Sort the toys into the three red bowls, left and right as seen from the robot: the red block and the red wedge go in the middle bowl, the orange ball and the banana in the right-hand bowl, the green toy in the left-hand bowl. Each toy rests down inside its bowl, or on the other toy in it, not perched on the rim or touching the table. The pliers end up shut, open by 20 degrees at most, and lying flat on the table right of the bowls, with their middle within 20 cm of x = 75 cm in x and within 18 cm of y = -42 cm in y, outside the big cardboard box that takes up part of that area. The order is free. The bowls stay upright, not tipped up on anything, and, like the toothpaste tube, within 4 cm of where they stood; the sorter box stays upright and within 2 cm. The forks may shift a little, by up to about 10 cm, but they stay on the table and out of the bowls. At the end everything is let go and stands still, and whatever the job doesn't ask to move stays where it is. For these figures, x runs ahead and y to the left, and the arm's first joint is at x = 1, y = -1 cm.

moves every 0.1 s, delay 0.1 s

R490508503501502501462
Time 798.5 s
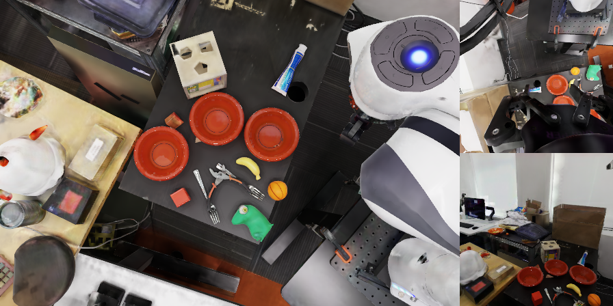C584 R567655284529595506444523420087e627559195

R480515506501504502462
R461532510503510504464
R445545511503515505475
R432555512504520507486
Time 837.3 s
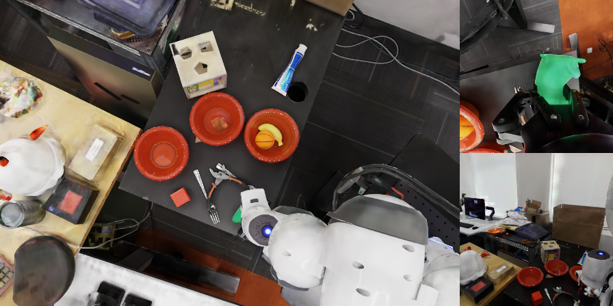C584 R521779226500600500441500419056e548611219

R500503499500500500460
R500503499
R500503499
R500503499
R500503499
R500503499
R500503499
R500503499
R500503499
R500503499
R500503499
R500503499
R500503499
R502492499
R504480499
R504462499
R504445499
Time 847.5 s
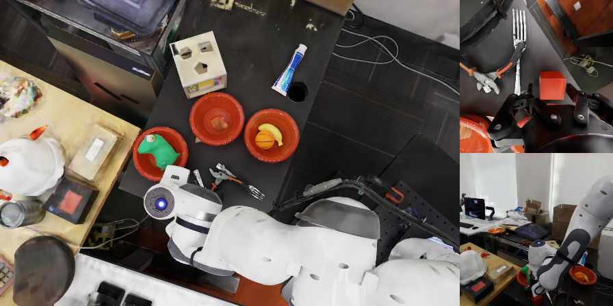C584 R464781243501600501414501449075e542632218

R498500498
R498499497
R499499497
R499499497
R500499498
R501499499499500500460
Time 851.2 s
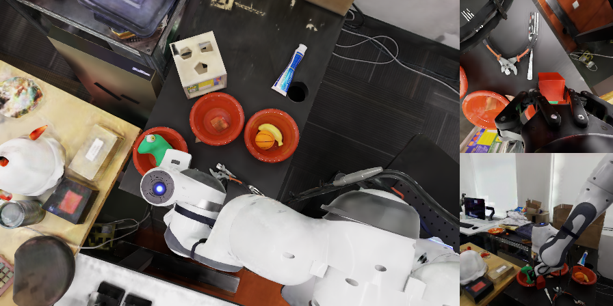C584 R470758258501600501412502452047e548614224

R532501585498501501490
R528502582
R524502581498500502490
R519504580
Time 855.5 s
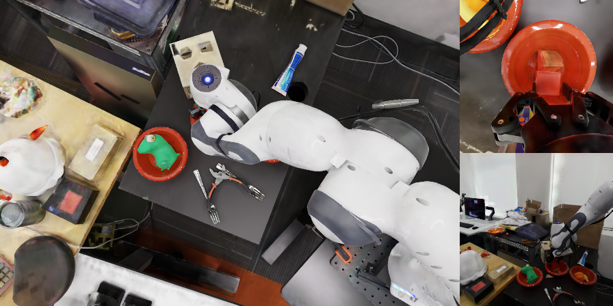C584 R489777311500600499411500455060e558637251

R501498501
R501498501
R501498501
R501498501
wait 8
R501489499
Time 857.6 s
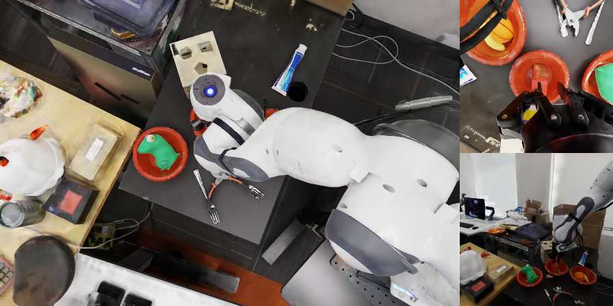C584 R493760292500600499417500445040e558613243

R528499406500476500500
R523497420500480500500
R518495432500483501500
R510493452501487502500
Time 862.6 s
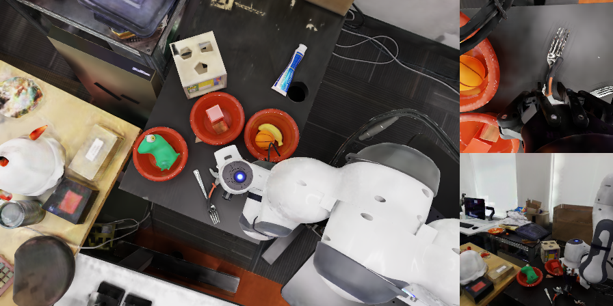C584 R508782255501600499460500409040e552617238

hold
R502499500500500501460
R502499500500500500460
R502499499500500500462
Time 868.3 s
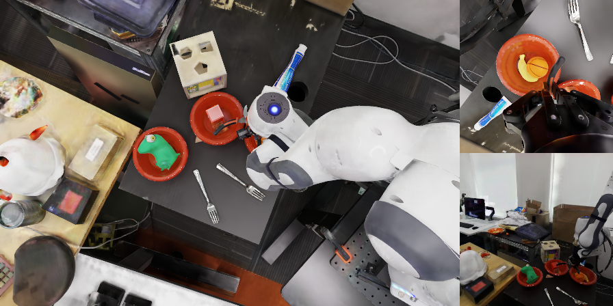C584 R526760296500600501403500478016e568601248

R520499552499562500490
R518501555498562500490
R517503558498562500490
R512503564499562500490
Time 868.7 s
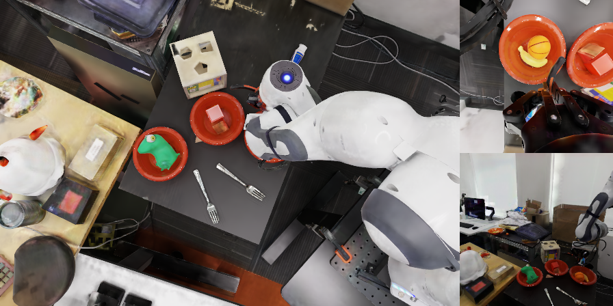C584 R534759313500600501407500538016e568604250

R508504568499562500490
R497505575499559500490
R488506581499557500490
R478513585499542500490
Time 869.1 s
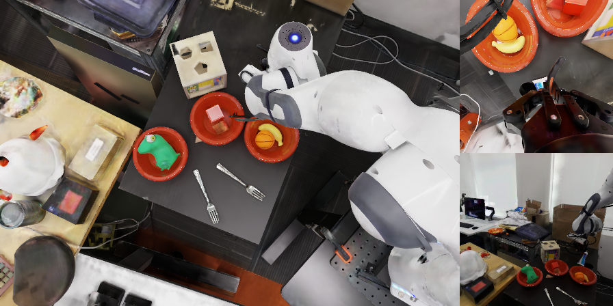C584 R538758334501600500445500584016e568614255

R473521585499527500490
R477522562499515501490
R482537546500509501490
R485548532500505500490
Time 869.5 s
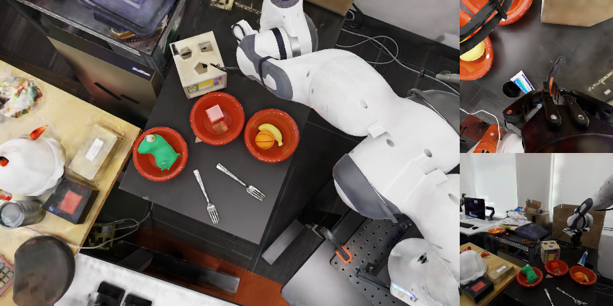C584 R534762355500600500464500593015e569631261

R487549520499503500490
R489545512
R491536507
R492527505
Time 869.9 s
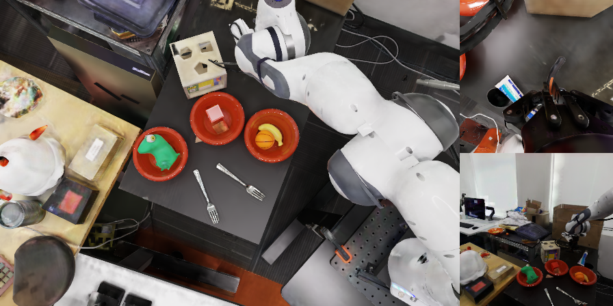C584 R532774358501600500465500594015e571646264

R494520502
R496516500
R498510500
R498504500
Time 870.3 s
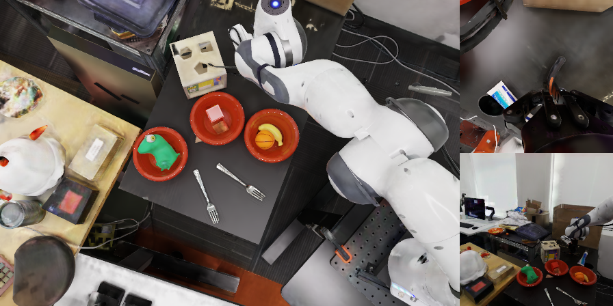C584 R532782358500600500464500593015e574655265

R497500500499503500490
R497498500499503500490
R498498499499503500490
R498499499499503500490
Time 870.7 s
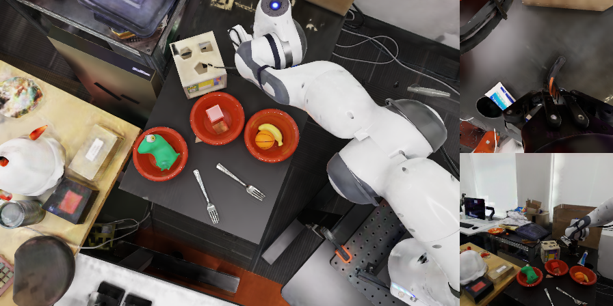C584 R531782359500600501465499594015e574657265

hold
hold
hold
hold
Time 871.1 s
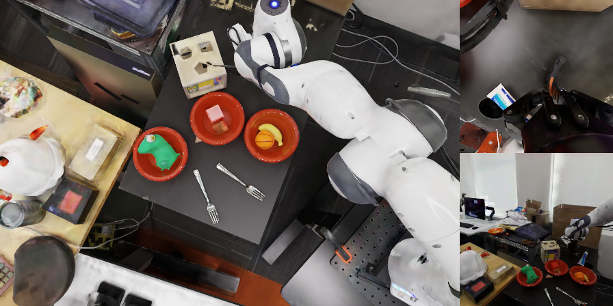C584 R531781359500600500467500594015e574657265

hold
hold
hold
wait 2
R500499500500500500514
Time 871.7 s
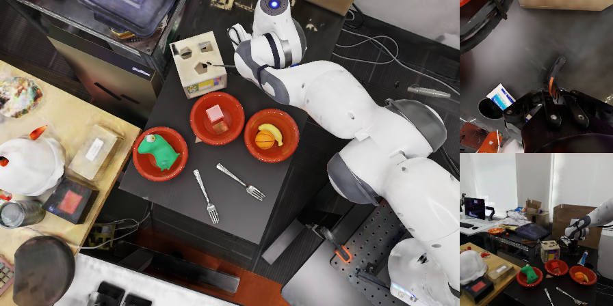C584 R531782359500600500467500594015e574657265

R500499500500500500514
R500499500500500500514
R501500499500500500507
R501501498
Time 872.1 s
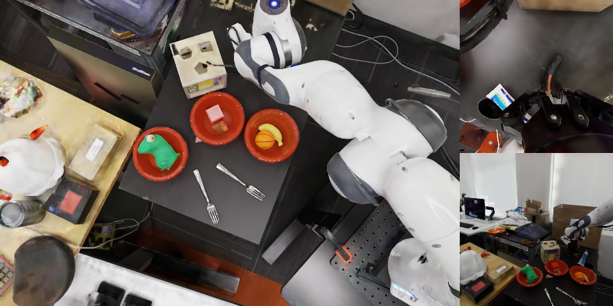C584 R531781359500600500467500594030e574657265

R502501498
R502501498
R502501498
R501501498
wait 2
R501491499500499500540
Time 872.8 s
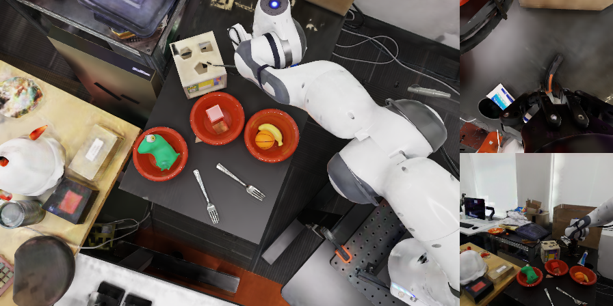C584 R531782359500600500467500594030e574657265

R502482499501498500540
R511476502501505500540
R518471504500511500540
R522475504500526500534
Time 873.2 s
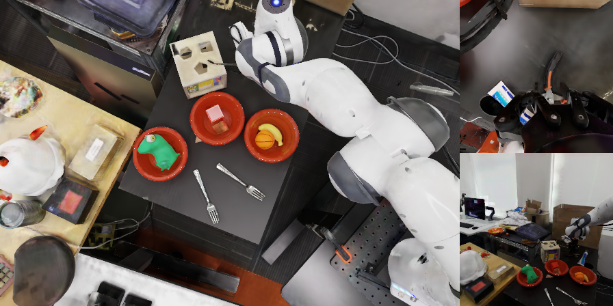C584 R533778360501600500470500595061e574653265

R524481505500539500524
R523487505500548501514
R522491504500551501500
R518492505500545500500
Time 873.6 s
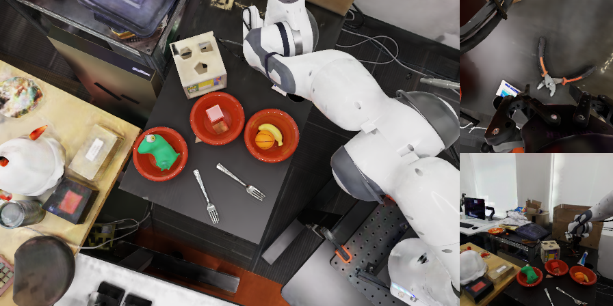C584 R541774362501600500512500599086e574647266

R515491506500539500500
R507492504499525500500
R502493501499514501500
R497494499499507501500
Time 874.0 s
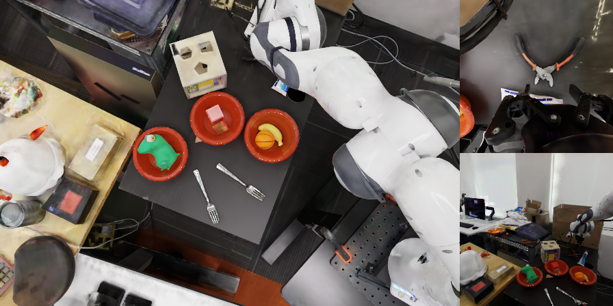C584 R546773364502600500542499591086e574647266

R495495499499504501500
R495495498499503501500
R495495499
R496495500
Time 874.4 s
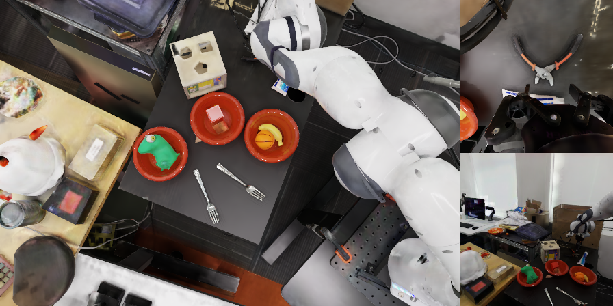C584 R546773364501600500544500590086e574647266

R497496500
R499498500
hold
hold
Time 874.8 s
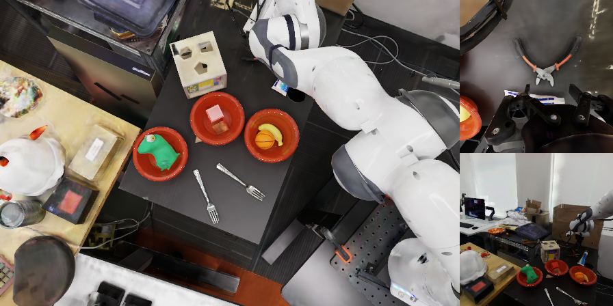C584 R545772364501600499545500589086e574646266

hold
R497507500
R494512500500501500500
R493519502
R492524504
R494529505
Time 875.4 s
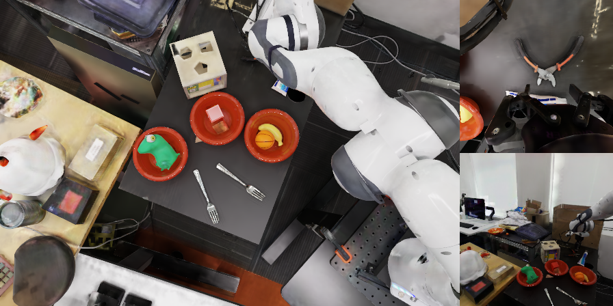C584 R543774363501600498546501589086e574649266

R497531506
R500529507
R500527508
R500520507
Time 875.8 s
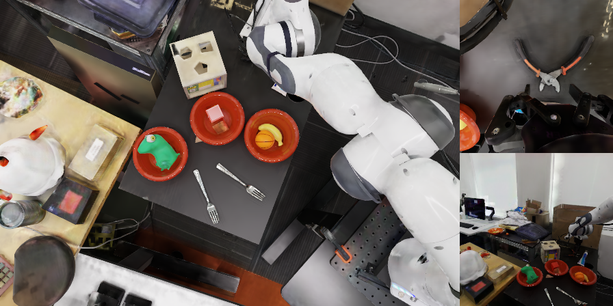C584 R543780362501600498546501589086e576655266

R500514506
R500509505
R500506504e508504504
R500505504e508503504
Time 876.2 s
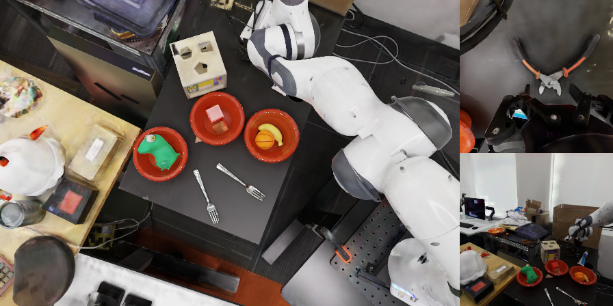C584 R543783362501600498546501589086e577658266

R500504504
R499502506
R499501507503500502500
R498501507503500502460
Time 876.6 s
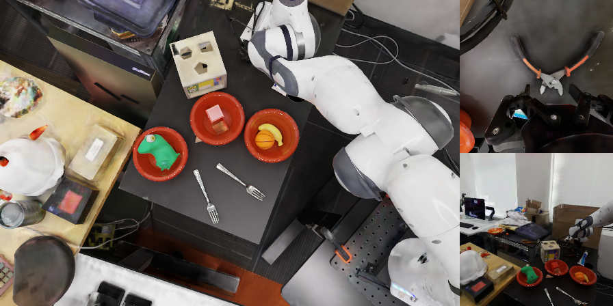C584 R544784362502600497546502589086e578658267

R499501506503500501460
R500500504502500501460
R500500503501500501460
R500500501500500500460
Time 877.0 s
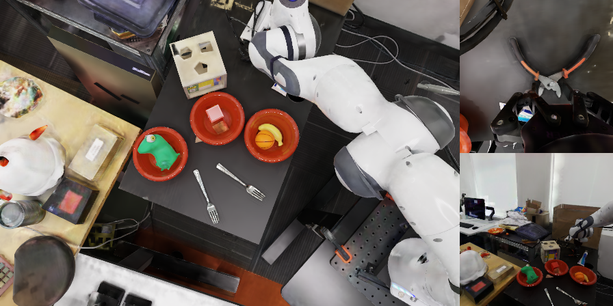C584 R543784363500600500546500589052e579659267

R501500500500500500460
R500500499500500500460
R500502498500500500464
R500501498500500500464
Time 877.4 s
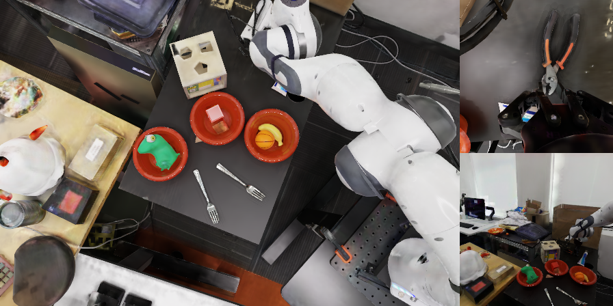C584 R543783364500600500546500589036e579658267

R500501498500500500464
R500501498
R500501498
R500501498
R500501498
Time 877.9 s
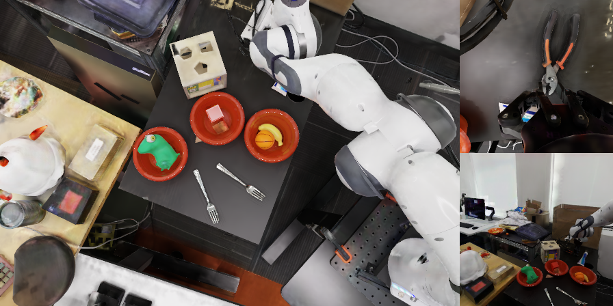C584 R543783364500600500546500589036e579658267

R500501498500500499522
R500501498499500499522
R500501498499500499522
R500501499500500500516
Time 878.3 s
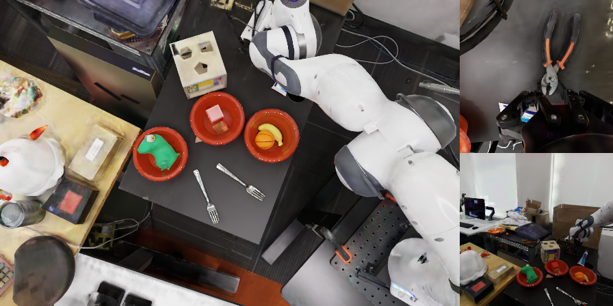C584 R543784363500600500546500589051e578658267

R500499501500500500506
R501499503
R501498503
R501498503
R501498503
R501498503
R500498503
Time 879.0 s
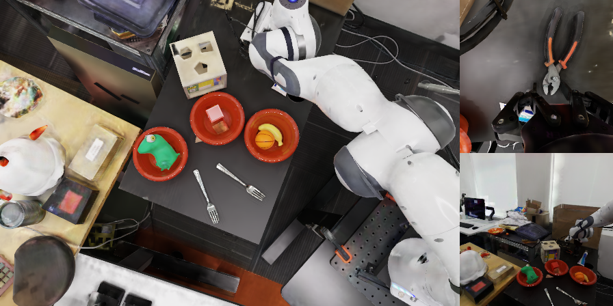C584 R543784362501600500546500589058e578658267

R500499502
R500491500
R501483498
R501468496
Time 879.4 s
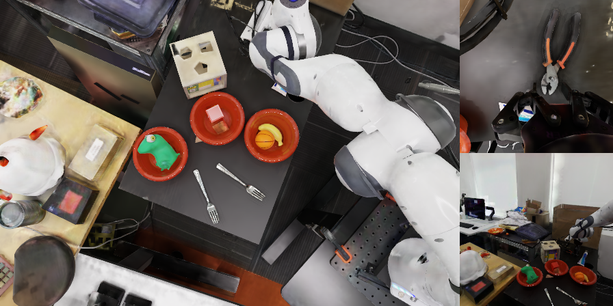C584 R543783363501600500546500589058e578657267

R501457494
R501451492
R501449490
R502459490
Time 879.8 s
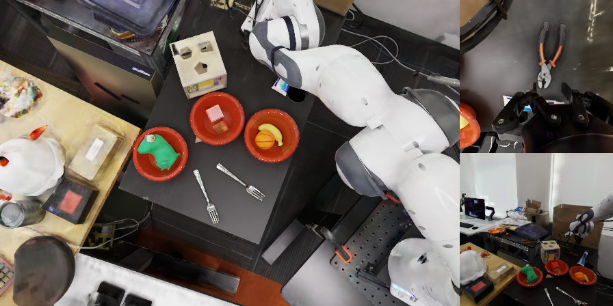C584 R543770366500600501548499588058e576646267

R502469490
R503483489
R504493489498498499500
R504499489498498499500
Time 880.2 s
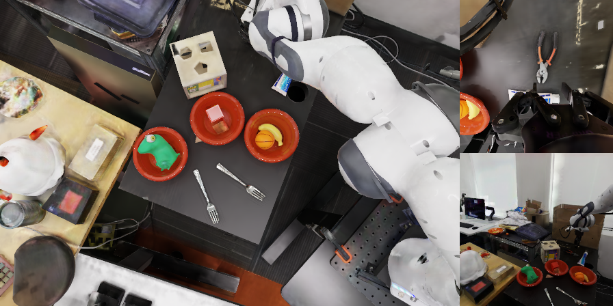C584 R542762366500600501548499588058e574638267

R503501490498498499500
R502501491498498499500
R501500492498498499500
R501499493
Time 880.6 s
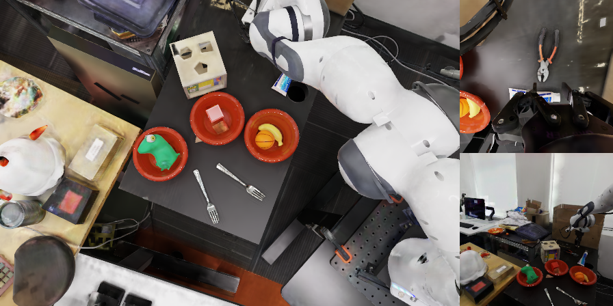C584 R543763365500600500547500588058e574637266

R500498495
R500498497
R501499499
R501500500
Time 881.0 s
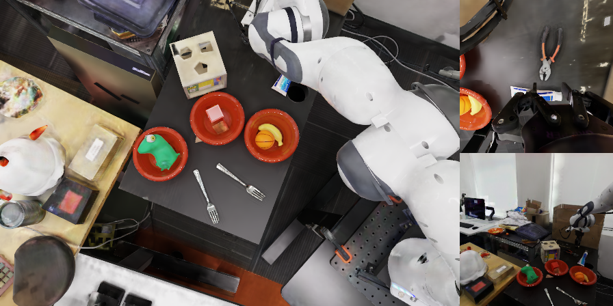C584 R543762363501600499546500589058e573636266

hold
hold
hold
hold
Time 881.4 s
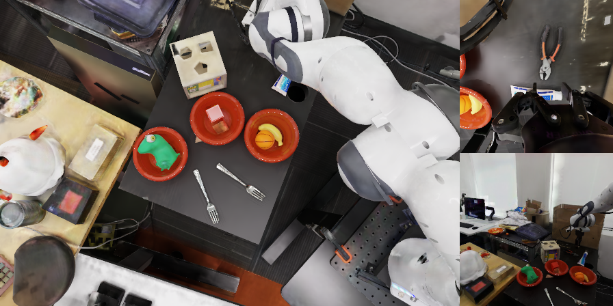C584 R543762363501600499547500589058e573636266

hold
hold
hold
hold
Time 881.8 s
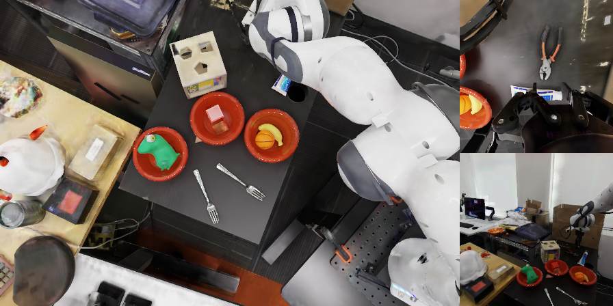C584 R543762363501600499547500589058e573636266

hold
hold
hold
hold
